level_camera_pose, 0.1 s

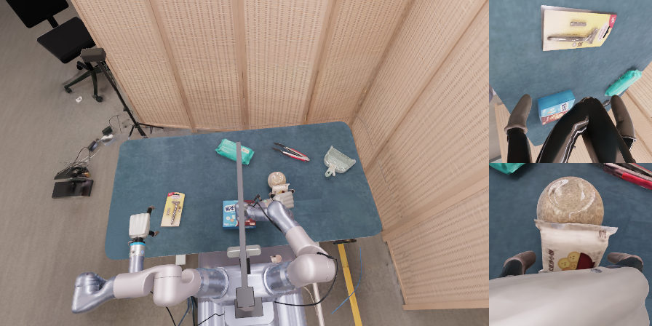R 155 1339 549, -13 65 74, 98 -1 18, 88, tips -10 72 137, -20 149 143, -23 82 89, -39 73 79, -55 74 71. L -436 1223 372, 51 74 45, -18 -41 89, 96, tips 29 66 138, 42 150 141, 34 79 81, 48 76 68, 58 79 49. Camera 1403, -2 88 48, 100 2 0
R539835387487565574598499518088t500500500i500500500m500500500r500500500l500500500 L391806343551574545482459589096t500500500i500500500m500500500r500500500l500500500

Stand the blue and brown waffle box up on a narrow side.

R541833379482567572597500524096t500501500i500499500 L400809342556573538483465592096
